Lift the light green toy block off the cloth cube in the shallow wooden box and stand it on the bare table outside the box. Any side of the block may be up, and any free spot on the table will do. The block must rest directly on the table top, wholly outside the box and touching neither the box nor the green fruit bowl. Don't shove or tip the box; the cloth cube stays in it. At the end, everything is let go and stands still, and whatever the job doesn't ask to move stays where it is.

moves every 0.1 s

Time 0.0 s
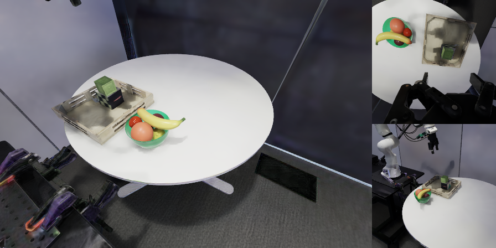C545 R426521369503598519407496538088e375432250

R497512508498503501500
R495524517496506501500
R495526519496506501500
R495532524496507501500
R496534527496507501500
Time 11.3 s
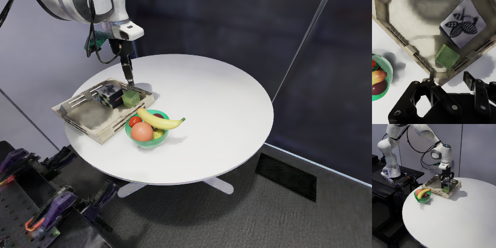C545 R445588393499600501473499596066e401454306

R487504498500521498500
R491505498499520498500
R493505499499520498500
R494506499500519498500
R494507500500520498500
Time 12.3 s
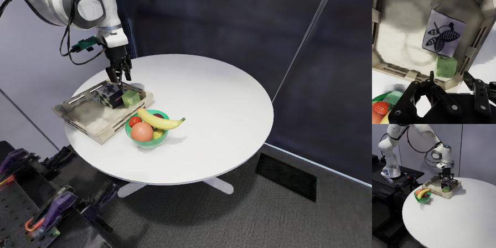C545 R438592393499600500521500598066e396455308

R501506501499512498500
R502504502500507498500
R503503502500505498500
R503503502500503499500
R503503501500503499500
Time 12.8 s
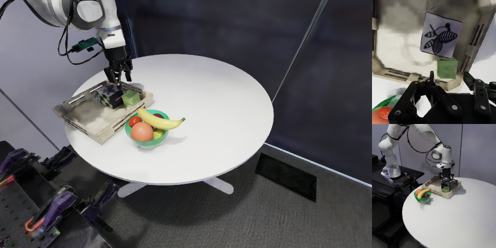C545 R438592393500600500528500596066e395456309

R503503502
R502502502
R501501502
R500500502
hold
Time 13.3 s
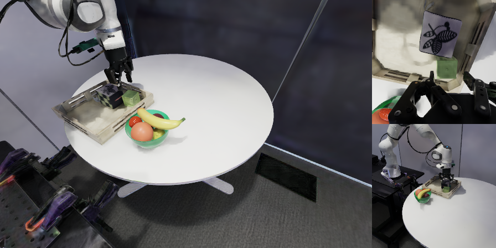C545 R438593393501600500529500596066e395456309

hold
hold
hold
hold
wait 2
R502513499
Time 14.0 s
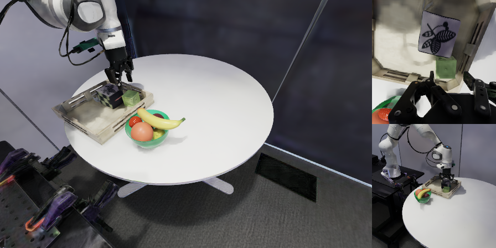C545 R438593393501600500530500596066e395457310

R503522499
R504526499
R504528500
R504525502
R503520503
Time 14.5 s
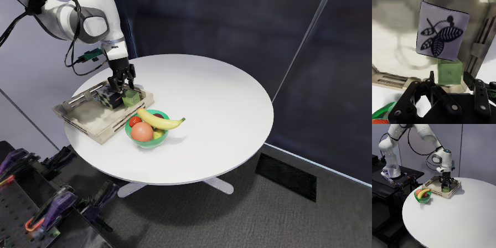C545 R439602392501600499531501595066e396461314

R503516503
R502512503
R501509503
R501508502
R500508502
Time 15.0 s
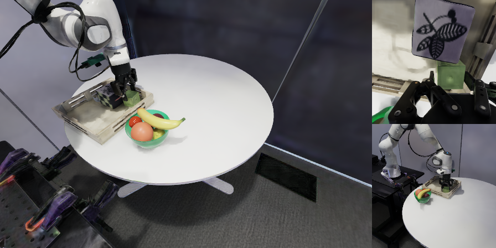C545 R440607393502600499531501595066e396464316

R500509502501497501500
R500508502501497501500
R500505503501497501460
R499503503502497501460
R499501503502498501460
